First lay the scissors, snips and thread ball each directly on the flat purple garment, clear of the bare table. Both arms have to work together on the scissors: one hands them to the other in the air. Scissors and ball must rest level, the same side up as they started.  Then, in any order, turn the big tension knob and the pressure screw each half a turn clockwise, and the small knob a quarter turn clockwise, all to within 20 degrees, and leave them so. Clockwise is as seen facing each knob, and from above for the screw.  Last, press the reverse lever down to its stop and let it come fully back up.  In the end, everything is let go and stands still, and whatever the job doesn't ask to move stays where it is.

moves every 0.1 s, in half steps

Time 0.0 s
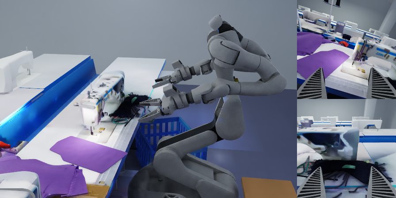C520 R509661762408538514515499599119e666618719 L489658632407534513503472596119e654618625

R488508487504494499460
R476514475506488497460
R451530450511474494460
R432538433517464494460
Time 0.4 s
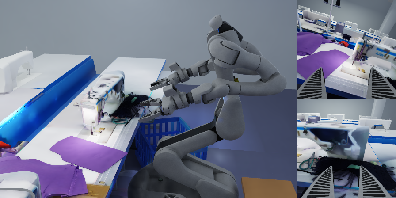C520 R503666755408540505502493600055e662626727 L489658632407534513503472596119e654618625

R417544423522458495460
R410546415522456495473
R405546414524454495488
R404544416525454494500
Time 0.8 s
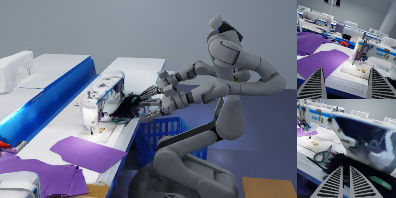C520 R486677737413546483471480594015e644645747 L489658632407534513503472596119e654618625

R404544420525454494500
R403544424525454494500
R405544440525460494500
R405540456525466494500
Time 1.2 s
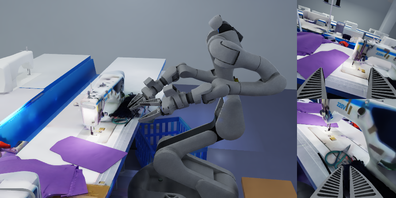C520 R470689719424555464442470576015e617654765 L489658632407534513503472596119e654618625

R424528478518476496500
R441514494514484498500
R469504498508492501500
R484496502
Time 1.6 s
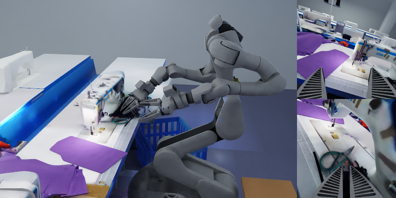C520 R461692717429559461435466567015e601655770 L489658632407534513503472596119e654618625

R496498503
hold
hold
R487504496
R476508489
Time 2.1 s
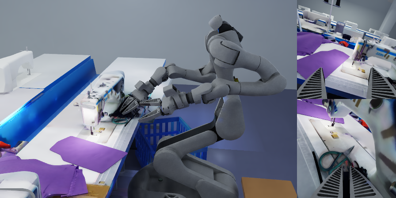C520 R460693716429559462434465567015e600655770 L489658632407534513503472596119e654618625

R465510483500498498500
R455510482
R464510487
R476512489502500500500
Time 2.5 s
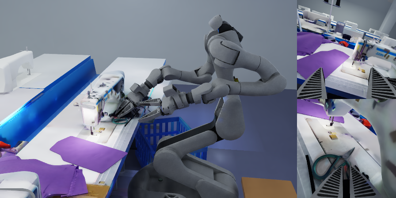C520 R454696713430560461433466566015e593656768 L489658632407534513503472596119e654618625

R487514494
R492512499
R496508501
hold
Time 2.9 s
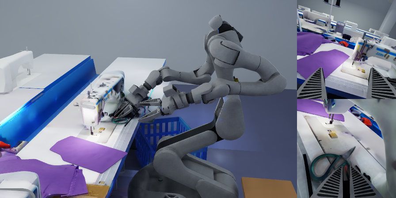C520 R452698713430561462433465566015e592656767 L489658632407534513503472596119e654618625

R500500498498500500485
R500500498498500500485
R500500498500500500494
R500500500500500500495
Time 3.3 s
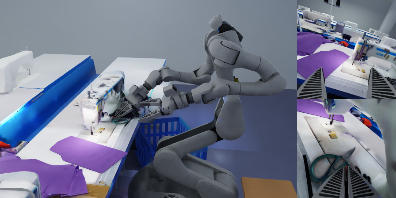C520 R452698713430560461433465566005e592656767 L489658632407534513503472596119e654618625

R500500500500500500495
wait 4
R505486503 L498500486498504500460
R509472505500502500495 L496500474494506499460
R526460513500506500495 L493500461492510497460e486518439
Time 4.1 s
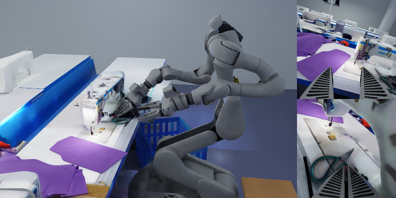C520 R453694714430560462434465567005e593656767 L489658627408536514505475597071e653620622

R545456516500510500495 L489496449488516498460e480518414
R537470487500506500495 L485500437484520498464
R518484455 L484502429483522496487
R500490415 L483500420481522496500e458506401
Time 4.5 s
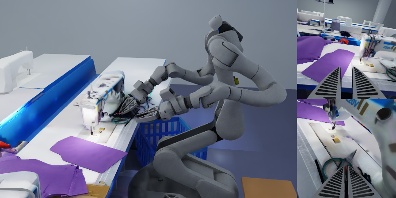C520 R460691708429561465436466569005e595657764 L487658611411540522518486597029e647622605

R485488393498498502495 L483500420481524496500e457490393
R479486378498496502495 L485502423481524495500
R475488378500496502495 L484502429483520496500
R473486377 L489502447488514498500
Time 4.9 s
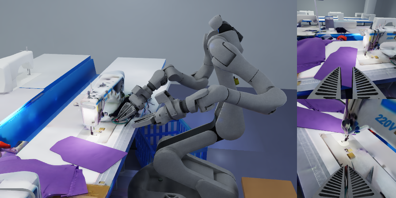C520 R458691683430561463434466567005e586659752 L485658596416546529531497595029e640619588

R473486375498496502495 L490500459490510499500
R476486372 L493498481496506499500
R476488372500496502495 L497500492
R480488368500494500495
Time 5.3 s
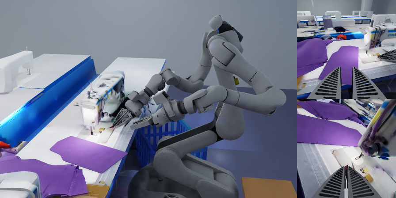C520 R454690657431561460432466565005e577658735 L484658593417547531535500594029e638617583

R478488370
R478488370498496502495e478470396
R481488363498494502495e482462398
R487490359498494500495
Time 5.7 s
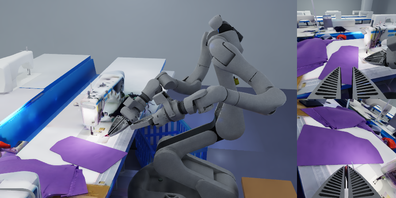C520 R450691632433561459430466563005e572651716 L484658592417547531535500594029e638617583

R483488363498494500495
R485492375498494500495
R485496387
R484504415
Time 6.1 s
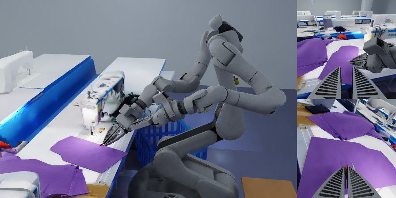C520 R448692610434561457429466561005e567641701 L484658592417547531535500594029e638617583

R483508438e452464488
R479512463
R471510480501498506495
R477510491
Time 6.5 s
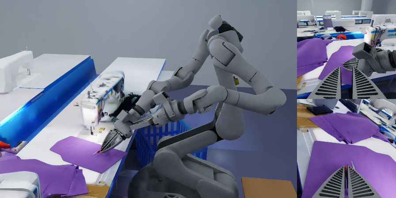C520 R445696602434561456428466561005e559635700 L484658592417547531535500594029e638617583

R487512494
R495506495
R494496499
R498496498
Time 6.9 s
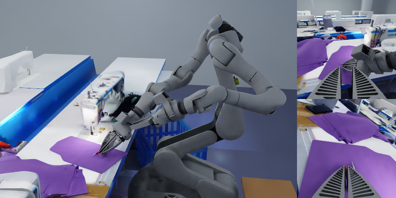C520 R444697602434560456428466561005e557634700 L484658592417547531535500594029e638617583

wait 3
R500498498500500500514
R500498500500500500512
R501484506496504499510
R505472509493508495500
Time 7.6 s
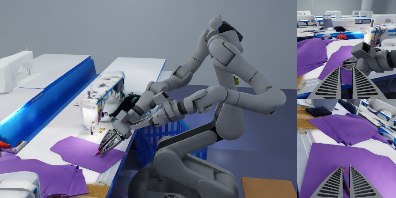C520 R444694602433560456429467562015e558635701 L484658592417547531535500594029e638617583

R520472528477524483500e517528518
R532472544462538475500e543544518
R535480582462540475510
R545492607466534476510
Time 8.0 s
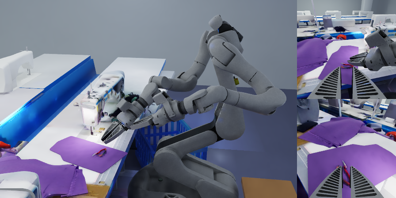C520 R448686613431559458444494583021e565643705 L484658592417547531535500594029e638617583

R541506622482520486506
R534516627495508497500
R524516632502506500500e533550590
R524514634e531542591
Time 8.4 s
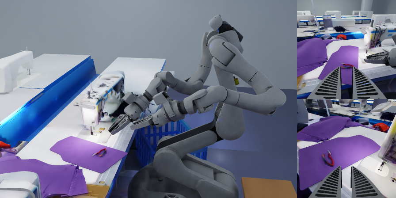C520 R453686638429558460451500587024e575654719 L484658592417547531535500594029e638617583

R519510637502504500500
R522512632500504500500
R526512630500504500500
R526512630500504500500
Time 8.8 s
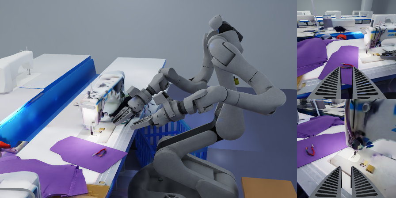C520 R456686665427557462454500589024e583659736 L484658592417547531535500594029e638617583

R525512626500504500500
R526510628
R525508626500504500500
R525508626
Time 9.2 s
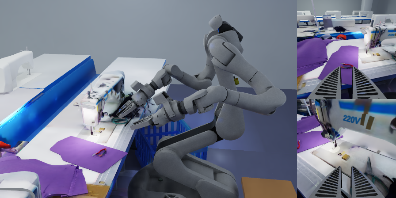C520 R459686692425556465457500590024e592660753 L484658592417547531535500594029e638617583

R529510621500502500500e553480594
R527510623502504500500e555474591
R519522612
R516532599501502496500
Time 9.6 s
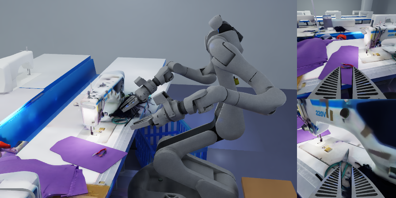C520 R462687716424556467460499592024e601655769 L484658592417547531535500594029e638617583

R510538569503500492500
R506538542503500492500
R501520520
R499504508
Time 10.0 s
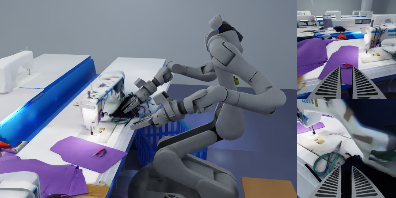C520 R463693724426559468460500592024e602653773 L484658592417547531535500594029e638617583

hold
hold
R489504495
R477508491501500496500
R465512483503498492500
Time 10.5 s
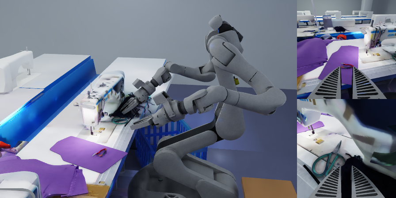C520 R460695723427561468460500592024e599654772 L484658592417547531535500594029e638617583

R455512482503500492500
R462512487
R475514491502500498500
R487518496
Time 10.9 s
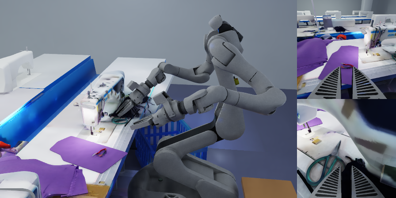C520 R454698720430564469460500592024e590655769 L484658592417547531535500594029e638617583

R492514497
R497508496
R500504498
R500502498500500500475
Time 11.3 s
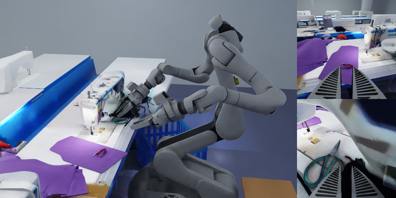C520 R453699720430564469460500592016e589655769 L484658592417547531535500594029e638617583

R500502498500500500475
R502502498500500500493
R502502498500500500494
R500502498500500500494
R502502498500500500494
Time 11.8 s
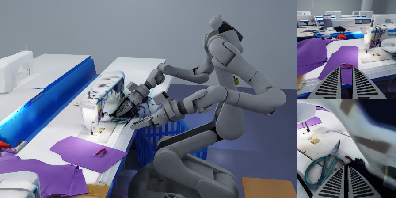C520 R453699720430564469460500592007e589655769 L484658592417547531535500594029e638617583

hold
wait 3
R504488501
R506474501
R526458511
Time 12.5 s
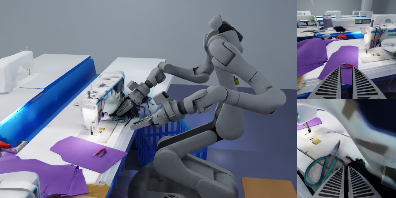C520 R455696720430564469460500592007e590655769 L484658592417547531535500594029e638617583

R547450516
R559462488499508504494 L500504516
R561476459499514508494 L500508532
R566482420496520515494e594518435 L502514560498498500500
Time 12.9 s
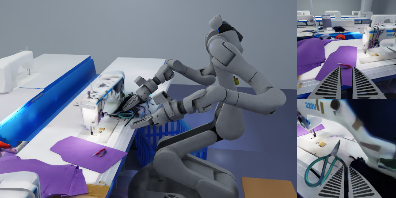C520 R465689717424560475467497594007e601657763 L484659597417547531535499594029e638618585

R567484402494526517494e609510425 L503522582496496501500
R562480405492526517494 L504524602
R551480416494524517494 L505526610496496501500
R536484441496518513494 L505526612496494501500
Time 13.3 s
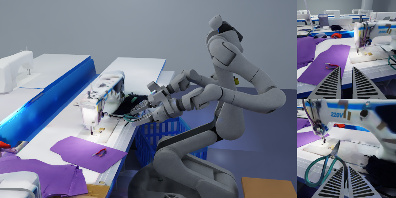C520 R477686698414550487483497599007e619658751 L484666619416547528532501595029e639622589

R523490463497512506494 L506524614496494501500
R508496487499506504494 L505524612
L503524613496496501500
Re507498489 L503526611
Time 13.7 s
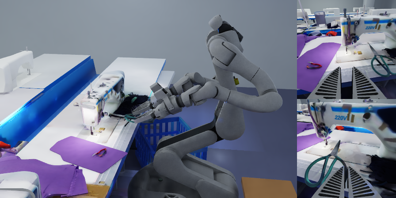C520 R479685695413547490487497599006e622657747 L485672644416549524529502596029e635629592

Re506500487 L499520611496496501500
L497520599
L494520588496496503500e440560522
L494514561
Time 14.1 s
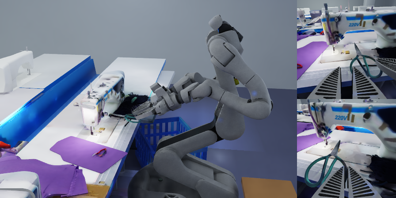C520 R479685695413548490487498599006e623657746 L486677664416549522527503596029e625640595

L493508539
L494502517
L496500503
L497498496
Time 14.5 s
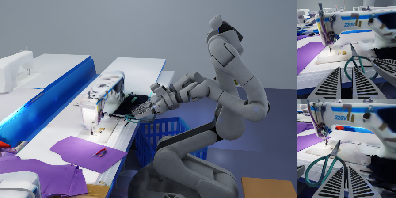C520 R479685695413548490487498599006e623657746 L486678668415549521527504596029e622643597

L497500496
L497500496
L499500496
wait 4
L484508502
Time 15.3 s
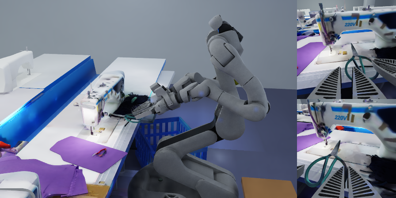C520 R479685695413548490487498599006e623657746 L485678668415549521526505596029e621644597

L469518506
L459526510
L455530510
L465526507
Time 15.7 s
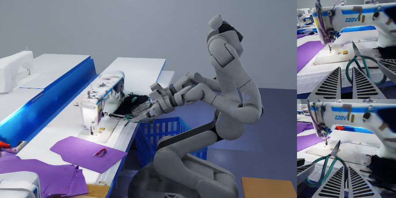C520 R479685695413548490487498599006e623657746 L478684669415549520526505596029e616648600

L476520505
L489510506
L497502505
L499496504500500500471
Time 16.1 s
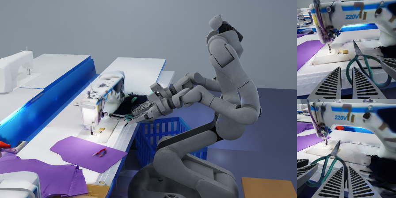C520 R479685695413548490487498599006e623657746 L476687669415549520526505596020e614649600

L499496504500500500471
L498496502500500500490
L498496500500500500493
L498496500500500500493
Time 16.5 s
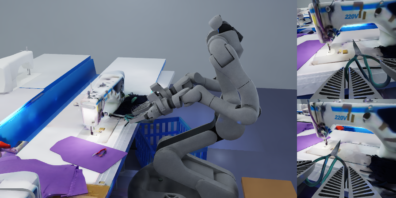C520 R479685695413548490487498599006e623657746 L476687669415549520526505596007e614649601

L498496500500500500493
hold
hold
hold
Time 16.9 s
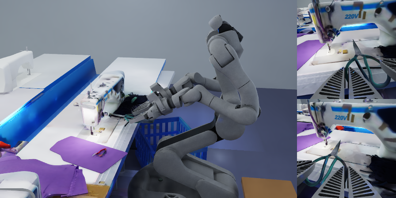C520 R479685695413548490487498599006e623657746 L476687669416550520526505596007e613649601

hold
R500500500500500500516
R502500500500500500516
R508486503500500500513
R515472504
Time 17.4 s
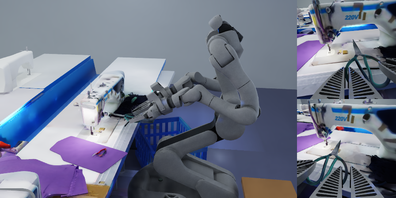C520 R480683695413547490487497599020e624656746 L476686670415549520526505596007e613649601

R514472530
R513480551
R509490580500500498526 L500504482500504500493
R506498600500502498526e531482536 L499504464500508498493
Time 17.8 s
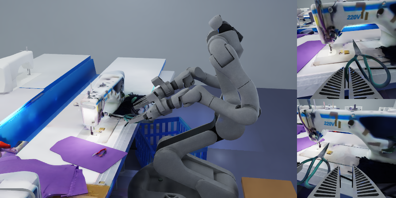C520 R480679710412547492489497599037e627655751 L475686666416549521527505596007e614648598

R503504611499508496514e531482522 L501506437499514496493
R503508609497512494500 L502508415497520492493
R499506609497514496500 L504510397497524492493
R497506611497516496500 L505512390497526490493
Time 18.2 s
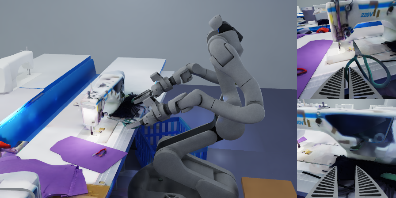C520 R479679735413549500499498600044e631652754 L474686647421552532540505592007e617637584

R495506612497516496500 L504520384496526488493
R495508614497516494500 L500520383497526490493
R495510614497516494500e484510488 L482518383497524490493
R493508614497518496500e476512487 L466518386497524490493
